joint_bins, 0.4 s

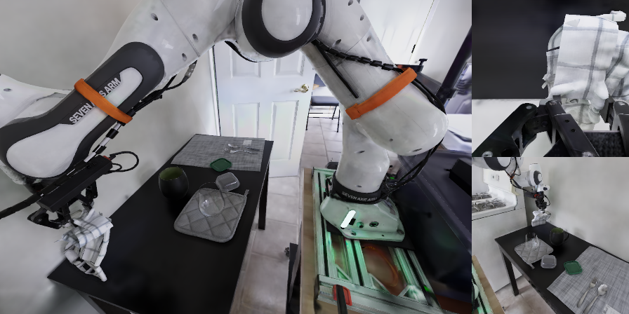R joints 18 43 12 -79 -18 123 38, 677 313 149, 9 -8 -99, 4 100 -8, 42. Camera 182 502 533, 28 -79 -54, -95 -31 -4

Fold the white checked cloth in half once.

116 117 125 105 130 142 118 15
